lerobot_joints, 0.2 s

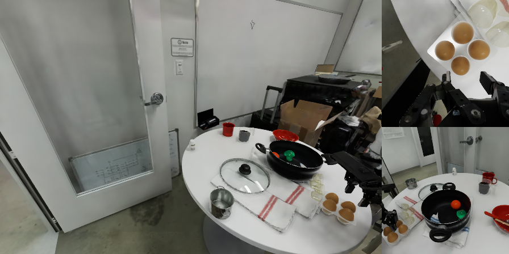R joints -16 45 15 -158 29 205 101, 284 -29 89, -1 -1 -100, 75 -66 0, 52. Camera 334 707 582, 72 -53 -45, -59 -81 1
{"j1.pos": -15.7, "j2.pos": 45.2, "j3.pos": 15.0, "j4.pos": -158.1, "j5.pos": 28.6, "j6.pos": 204.7, "j7.pos": 100.6, "grip.pos": 62}

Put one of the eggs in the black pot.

{"j1.pos": -16.7, "j2.pos": 48.1, "j3.pos": 14.7, "j4.pos": -156.7, "j5.pos": 26.7, "j6.pos": 206.0, "j7.pos": 99.5, "grip.pos": 61}
